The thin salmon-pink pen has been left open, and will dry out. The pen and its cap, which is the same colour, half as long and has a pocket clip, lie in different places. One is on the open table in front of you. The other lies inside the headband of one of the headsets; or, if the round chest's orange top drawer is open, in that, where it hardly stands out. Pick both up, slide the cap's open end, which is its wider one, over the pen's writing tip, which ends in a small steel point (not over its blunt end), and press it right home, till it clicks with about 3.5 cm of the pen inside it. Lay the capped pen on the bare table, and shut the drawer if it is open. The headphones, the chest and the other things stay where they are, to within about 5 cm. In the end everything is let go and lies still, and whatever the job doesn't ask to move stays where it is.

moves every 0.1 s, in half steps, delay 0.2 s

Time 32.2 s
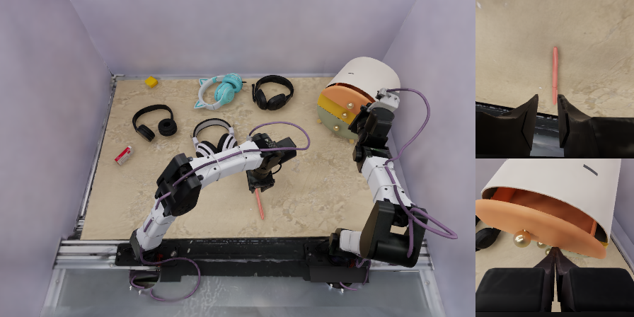C563 R598699392525533591593517469000 L513730340493599515598504519028

R506462531509492495500 L503502497
R506462531509492495500 L502510496
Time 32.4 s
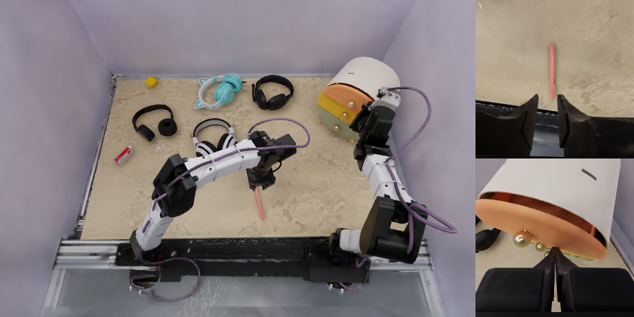C563 R599699394524533591593517469000 L514726340497599516598500519028

R506464531509492495500 L501510498
R503464528509492495500 L500508500
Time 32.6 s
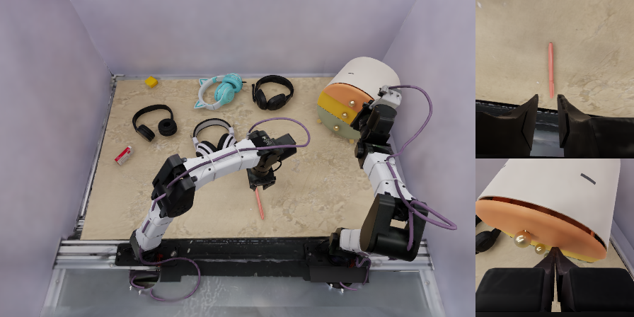C563 R600699395524533591594517469000 L514726340497599516598500518028

R499464522509492495500 L500508500
R496464518509494495500 L499508502
